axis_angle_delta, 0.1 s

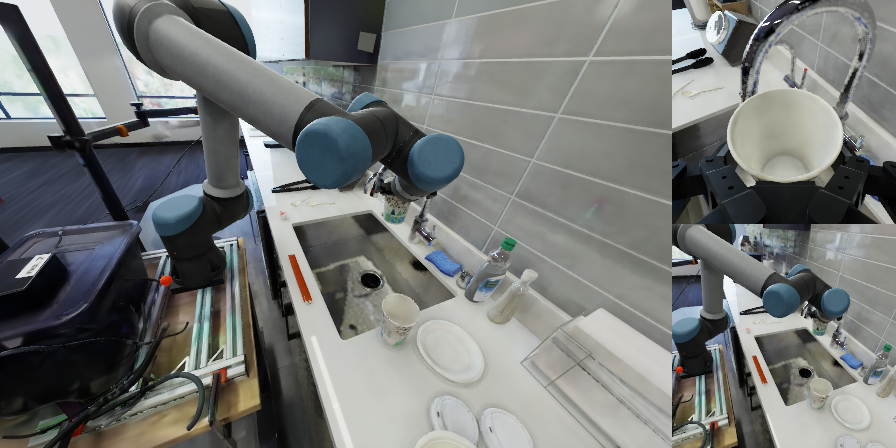R 564 -155 301, 40 72 -57, 88 -48 0, 77. Camera 201 -607 565, 31 77 -56, 94 -34 5

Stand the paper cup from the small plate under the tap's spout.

position: 1.3 0.4 -5.4; rotation: 0.07 0.08 0.99 0.4
